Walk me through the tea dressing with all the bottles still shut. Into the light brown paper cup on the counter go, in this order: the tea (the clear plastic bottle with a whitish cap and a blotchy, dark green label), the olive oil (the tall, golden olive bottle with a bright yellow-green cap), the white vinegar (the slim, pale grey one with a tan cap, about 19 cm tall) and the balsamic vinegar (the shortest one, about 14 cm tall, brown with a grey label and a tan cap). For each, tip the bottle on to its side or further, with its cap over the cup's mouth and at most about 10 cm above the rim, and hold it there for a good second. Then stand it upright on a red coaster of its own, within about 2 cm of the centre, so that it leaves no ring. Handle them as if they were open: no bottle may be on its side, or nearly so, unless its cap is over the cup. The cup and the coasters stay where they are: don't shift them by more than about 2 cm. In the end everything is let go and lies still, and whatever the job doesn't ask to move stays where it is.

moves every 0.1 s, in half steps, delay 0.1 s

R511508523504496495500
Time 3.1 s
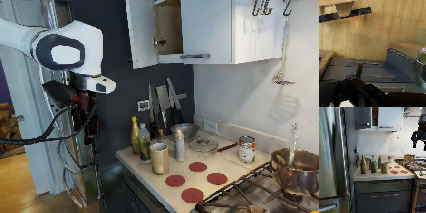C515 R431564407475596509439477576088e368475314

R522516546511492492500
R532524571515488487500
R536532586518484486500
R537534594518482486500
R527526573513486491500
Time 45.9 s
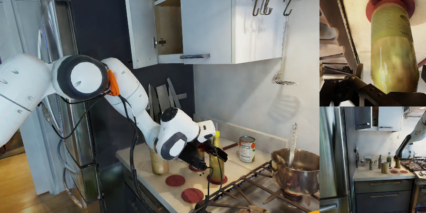C515 R555617457559572537447500585089e442511384

R450466469
R436446458
R418430453497500505500
R403422453496500507500
R389430468495500506500
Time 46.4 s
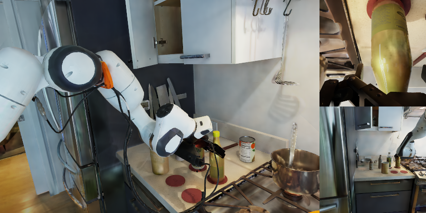C515 R551609454560571538447500585089e439505382

R381442484494500508500
R392462490496500509500
R395478505497502510500
R401488512497502512500
R405492521497504512500
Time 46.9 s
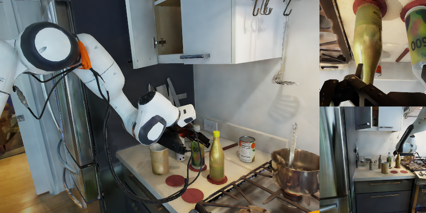C515 R536599457558571539444501583089e427493382

R403496531497504512500
R404498538498504513500
R407500539498504513500
R412504539498506513500
R416504539498506513500
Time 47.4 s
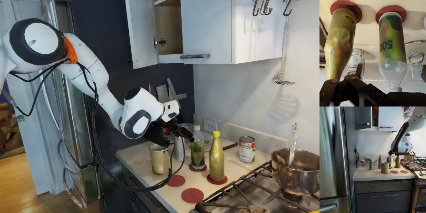C515 R521597468557572539442502581089e415491388

R420506541498508513500
R425508548498508513500
R432512553499510511500
R441514558499510511500
R459514567498512508500
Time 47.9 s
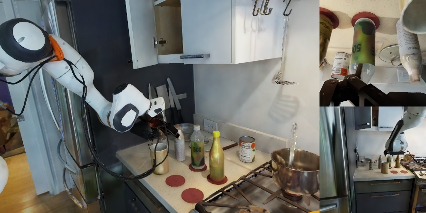C515 R506596479554575539441500581089e403491393

R476512568499512506500
R489510564498512504500
R499510553498512504500
R508510542498512504500
R515508534498512504500
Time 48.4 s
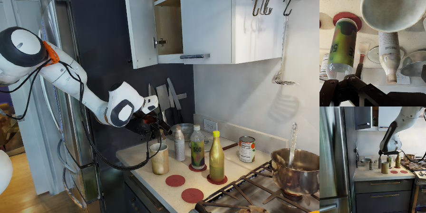C515 R500596491553576537442500582089e395496400

R515508528500512504500
R514508522501512503500
R510508520500512504500
R508508520500512504500
R508506520500510504500
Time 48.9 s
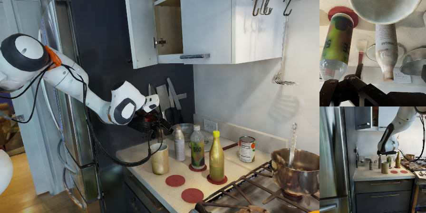C515 R502596496555576536444501583089e394501403

R506506519500510504500
R505506512500510504500
R504508506500510504500
R501508503500510504500
R498508499502508505500
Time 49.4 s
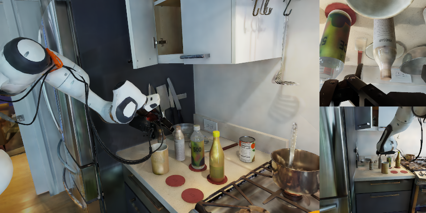C515 R503596499555576535445502583089e394503405

R498506499502508505500e496504503
R498506499502508505500
R498504499500506504500
hold
hold
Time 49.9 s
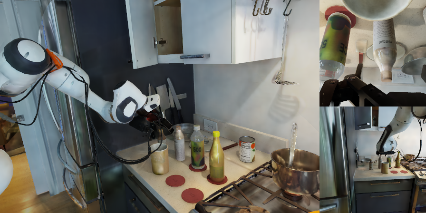C515 R503597499555576534447500585089e394504406

hold
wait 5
R512520508
R525538517
R541560526
R552576534
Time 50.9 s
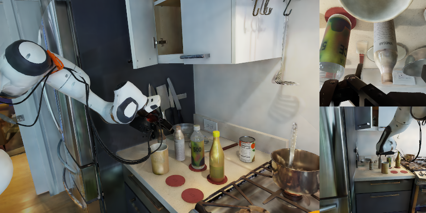C515 R504599499555577533448500585089e395506407

R551566532
R553568537
R553566541
R551560542
R548556539
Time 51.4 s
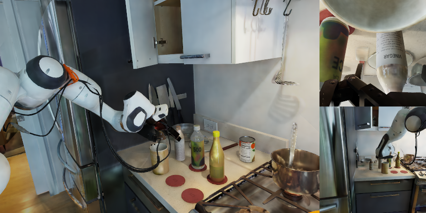C515 R512612503555577532448501586089e402517412

R534536530
R522520524
R509506518
R503498512
R502496510503500504460
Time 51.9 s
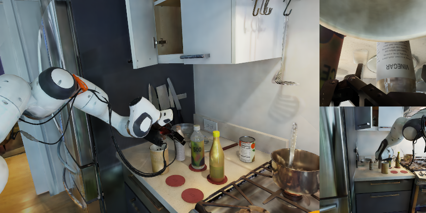C515 R517618507556576532448502585089e407525414

R502496505503500504460
R503498504503500504460
R503500499502500501460
R501500498502500501460
R498498499500500500460
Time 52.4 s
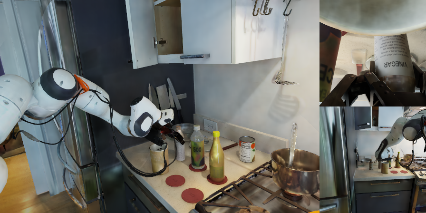C515 R518618508555577533448500585054e408526414

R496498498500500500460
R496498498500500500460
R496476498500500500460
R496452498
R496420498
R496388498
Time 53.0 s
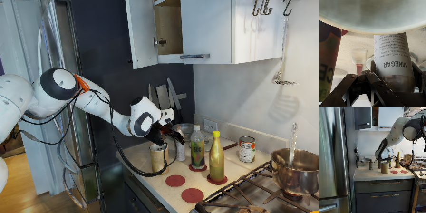C515 R518617508555577533448500585053e408525414

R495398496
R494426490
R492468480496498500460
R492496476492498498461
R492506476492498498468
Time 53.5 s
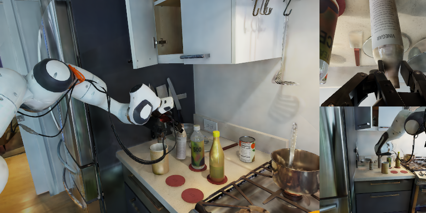C515 R518603511555576536449496586032e407519412

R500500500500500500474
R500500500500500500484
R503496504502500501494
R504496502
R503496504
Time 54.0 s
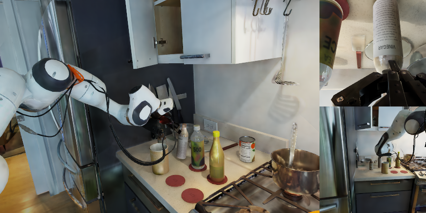C515 R517605509554577534448499586000e406518412

R501494503502500501508
R499494502502500501508
R497494501502500501513
R496494500502500501508
R494494499502500501512
R492494498503500499507
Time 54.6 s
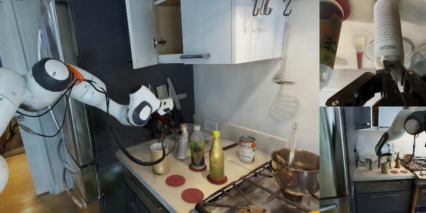C515 R517605508554577534449499586018e406518412

R490494497503500499511
R492492498503500499506
R492490498503500499509
R495490497503500499505
R496488498504500497511
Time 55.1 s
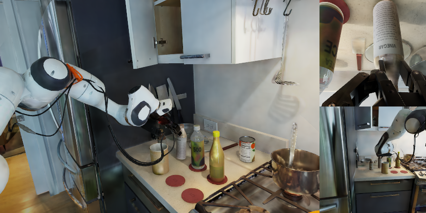C515 R516606508554577534449499586032e405517411

R498488499504500497506
R500488500504500497527
R502488501504500497522
R502488501504500497540
R501488503504500497535
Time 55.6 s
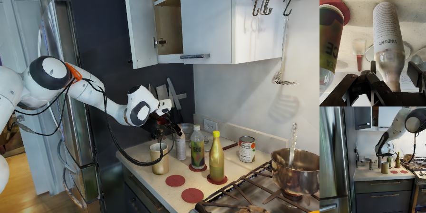C515 R515606507553578533449498586058e404516411

R501490503504500497526
R499494502502500496517
R500498500501500498508
hold
hold
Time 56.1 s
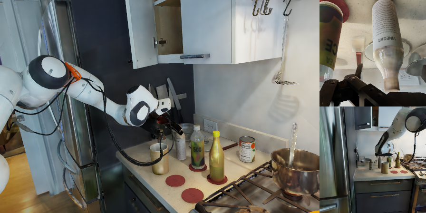C515 R515604507554576535448498586089e404516411

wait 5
R506518505
R512536508
R519556511498498499500
R525574517
R532576522
R533570527
